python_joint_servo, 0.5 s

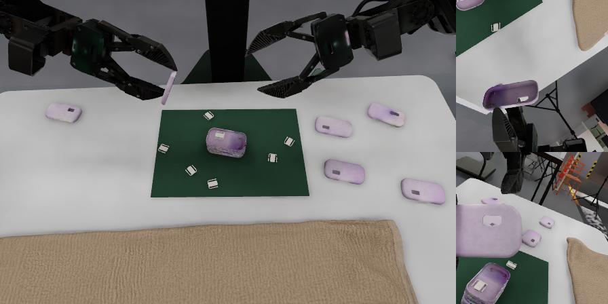R joints -64 -80 93 -116 -111 22 24, 353 -121 172, 22 89 -39, 37 -45 -81, 46. L joints -66 68 -86 -115 105 30 -20, 357 34 188, 6 -91 -40, -57 -36 74, 62. Camera 715 -23 559, -47 1 -88, 4 100 -1
right.servo_j([-1.119, -1.397, 1.620, -2.022, -1.939, 0.392, 0.413])
right.gripper.move(0.046)
left.servo_j([-1.150, 1.183, -1.501, -1.999, 1.833, 0.519, -0.341])
left.gripper.move(0.062)

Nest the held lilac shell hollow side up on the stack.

right.servo_j([-0.973, -1.288, 1.588, -2.009, -1.796, 0.214, 0.595])
right.gripper.move(0.036)
left.servo_j([-1.054, 1.218, -1.526, -1.954, 1.724, 0.361, -0.623])
